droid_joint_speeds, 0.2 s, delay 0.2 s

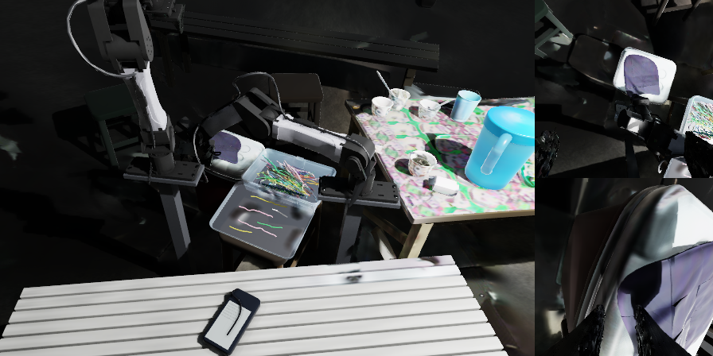R joints 68 178 139 -28 25 -29, 295 256 373, 53 15 -83, 84 -1 54, 26. L joints 13 77 98 -84 7 11, 273 314 866, 46 -1 -89, -1 -100 1, 94. Camera -716 -136 1229, 74 11 -67, 15 -99 0

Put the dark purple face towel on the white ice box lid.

[0.00, -1.04, -1.46, 0.34, -0.18, 0.32, 0.71, 0.00, 0.00, 0.00, 0.00, 0.00, 0.00, 0.00]
